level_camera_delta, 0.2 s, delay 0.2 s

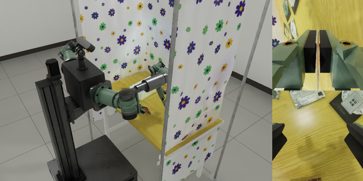R 225 1172 1534, 33 94 6, 21 -1 -98, 68. L 54 1219 1485, 80 59 14, -57 81 -12, 4. Camera 1293, 0 56 83, 100 0 0

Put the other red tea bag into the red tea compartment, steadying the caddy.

R500500500500500500502 L522440605491481519496
